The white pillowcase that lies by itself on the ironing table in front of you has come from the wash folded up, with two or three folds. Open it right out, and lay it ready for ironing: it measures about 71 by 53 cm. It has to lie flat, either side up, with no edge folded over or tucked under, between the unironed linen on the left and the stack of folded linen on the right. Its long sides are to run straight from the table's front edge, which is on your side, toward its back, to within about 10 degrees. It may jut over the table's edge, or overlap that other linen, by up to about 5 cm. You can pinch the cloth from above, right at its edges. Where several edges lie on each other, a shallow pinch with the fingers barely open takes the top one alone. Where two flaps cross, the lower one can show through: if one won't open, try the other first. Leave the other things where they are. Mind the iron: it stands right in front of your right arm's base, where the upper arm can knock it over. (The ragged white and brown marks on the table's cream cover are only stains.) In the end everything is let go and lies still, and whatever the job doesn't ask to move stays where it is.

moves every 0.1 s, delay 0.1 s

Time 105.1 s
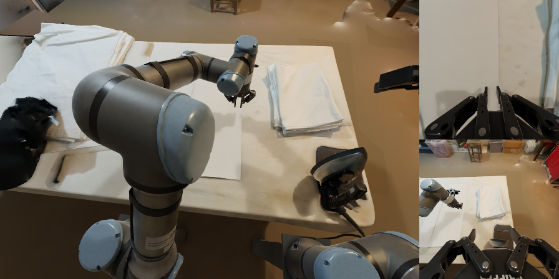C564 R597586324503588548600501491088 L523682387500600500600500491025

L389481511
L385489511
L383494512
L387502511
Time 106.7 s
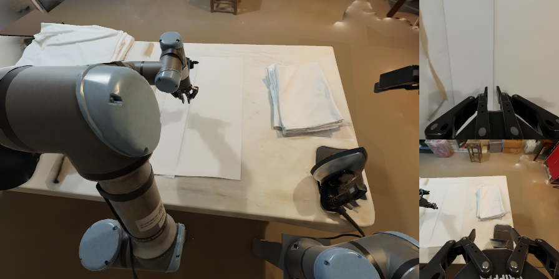C564 R597586324503588548600501491088 L465681392500600500600500491025

L502499500
L502499500
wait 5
L499505500500501500500
L499510500
L498520500500503500500
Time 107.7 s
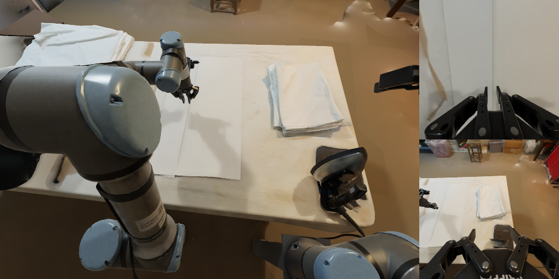C564 R597586324503588548600501491088 L466681392500600500600500490025

L498529499500503500500
L498529499
L498527499
L499520499
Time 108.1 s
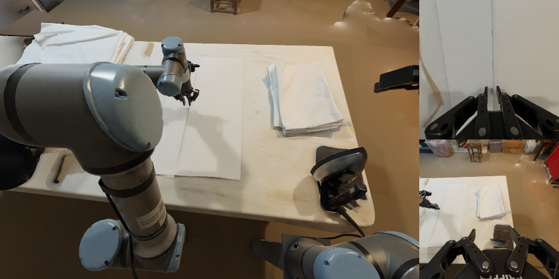C564 R597586324503588548600501491088 L465686392500600500599500488025

L499514499
L499509499500500500476
L499505499500500500476
L499504499500500500476
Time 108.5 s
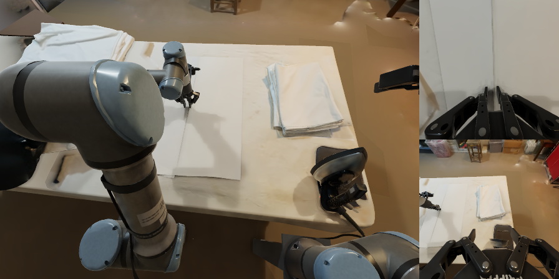C564 R597586324503588548600501491088 L465690392500600500599500488025

L499502499
L499502499500500500488
L500501499499500500492
L500501500499500500492
